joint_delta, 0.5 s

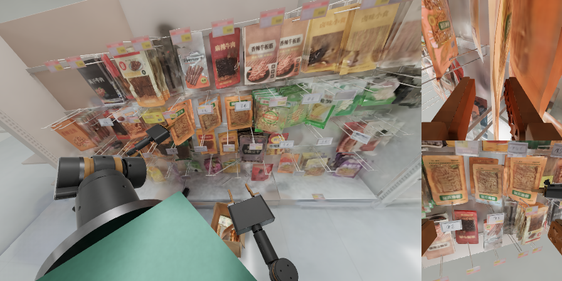R joints 111 -126 43 59 76 -9 -92, 378 270 800, 45 89 5, -89 45 -1, 72. L joints -62 -58 46 -90 20 -39 113, 404 822 908, 100 1 9, -1 100 1, 18. Base. Head 49 43. Camera 126 40 1356, 45 64 -62, 73 -66 -16

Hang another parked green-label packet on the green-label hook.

L496507502509498500500493 B500500500 E500500
